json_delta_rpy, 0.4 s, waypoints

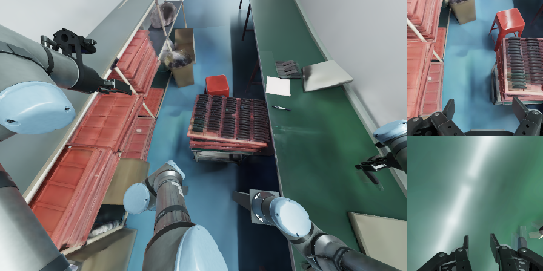R 233 -719 402, 0 -1 -100, 43 -90 1, 35. L 376 372 679, 47 1 -88, 0 -100 -2, 88. Camera 76 4 1009, 39 8 -92, 9 -99 -5

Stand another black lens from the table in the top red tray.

{"right": {"position": {"x": -35.6, "y": -135.1, "z": -24.6}, "rotation": {"roll": 0.2, "pitch": 0.1, "yaw": -2.4}, "grip": 0.41}}
